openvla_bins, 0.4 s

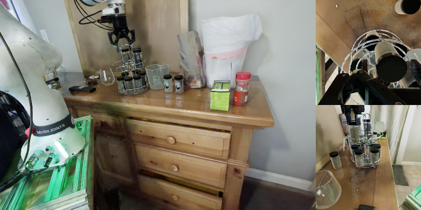R -185 -302 887, 9 89 44, 89 -27 37, 68. Camera 340, -10 -89 -45

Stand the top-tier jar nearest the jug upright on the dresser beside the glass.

128 128 128 129 128 128 82
